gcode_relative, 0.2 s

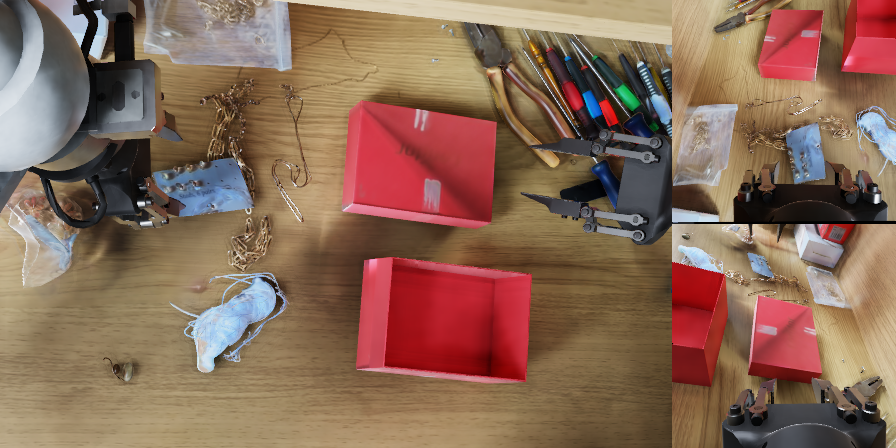R 377 -185 57, 28 68 -68, 94 -7 32, 42. L 350 134 65, 11 -46 -88, -99 -9 -8, 55. Camera 136 210 859, 21 -25 -94, 1 -97 26

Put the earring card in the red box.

T1 G91 G1 X0.0 Y0.0 Z0.0 A0.0 B0.0 C0.0 S43.1
T2 G91 G1 X1.3 Y-10.8 Z-19.5 A0.0 B0.0 C0.0 S55.3
